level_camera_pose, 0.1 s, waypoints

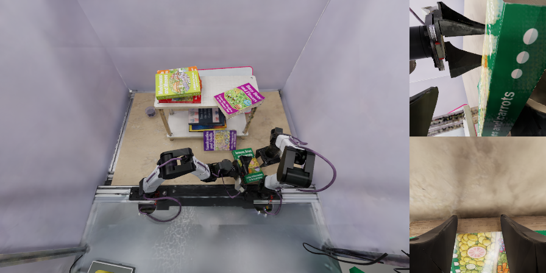R 317 932 353, -1 100 -4, 30 -4 -95, 53. L 228 882 329, 94 28 19, -26 96 -12, 81. Camera 952, -1 87 49, 100 1 0
R579733338499600496530496405053 L557721332594528519474596488081

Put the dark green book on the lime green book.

R582733341504600498529497404053 L557713334594527521475596488077
